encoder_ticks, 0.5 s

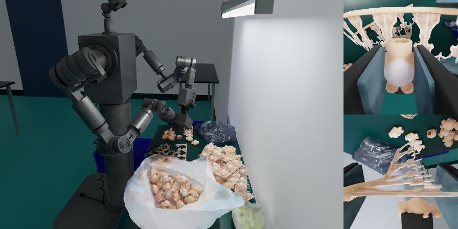R joints 119 -97 27 92 25 -57 5, 341 49 195, 27 75 -60, -91 39 9, 56. L joints -131 -102 149 -92 -44 113 -58, 347 102 229, -13 -16 -98, -31 -93 20, 20. Camera 418 -1214 715, -10 93 -34, 99 10 0
3403,942,2357,3094,2331,1396,2107,56,562,884,3738,1003,1547,3335,1382,20

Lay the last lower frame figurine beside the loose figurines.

3120,1008,2379,3107,2242,1714,2085,15,710,1085,3719,761,1641,3383,1333,0
